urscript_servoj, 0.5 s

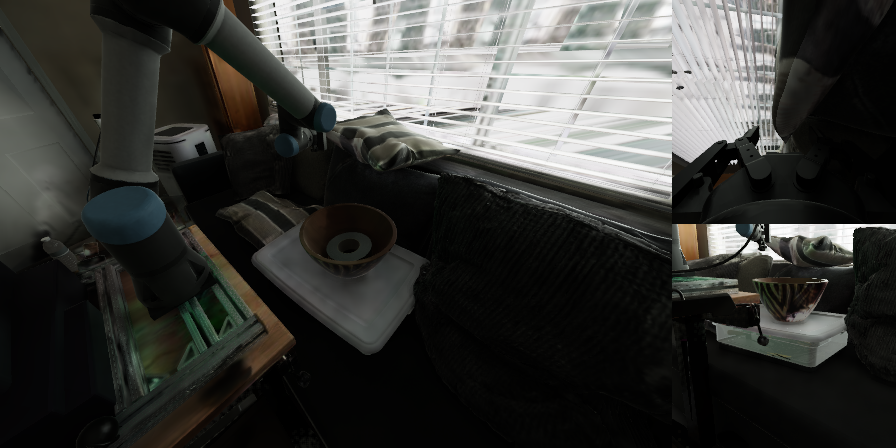R joints -179 -61 103 -35 66 -96, 703 247 618, 90 42 -11, -7 -10 -99, 75. Camera 40 -546 905, 53 59 -61, 72 -70 -6
servoj([-3.1221, -1.0668, 1.8036, -0.6181, 1.1569, -1.6813])
rq_move(31)

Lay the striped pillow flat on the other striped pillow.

servoj([-3.0979, -0.9707, 1.7308, -0.7176, 1.1835, -1.6563])
rq_move(73)
